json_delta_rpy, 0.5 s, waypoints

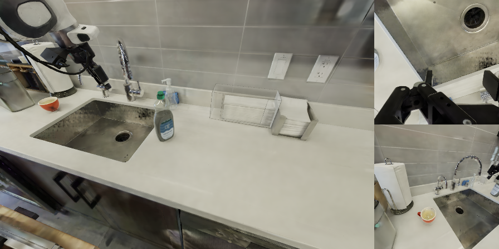R 539 -73 232, 25 -9 -96, 43 90 3, 70. Camera 71 -579 482, 75 24 -61, 30 -95 -2

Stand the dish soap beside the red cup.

{"arm": {"position": {"x": -21.0, "y": -213.1, "z": 22.5}, "rotation": {"roll": -2.9, "pitch": -2.9, "yaw": -9.1}}}
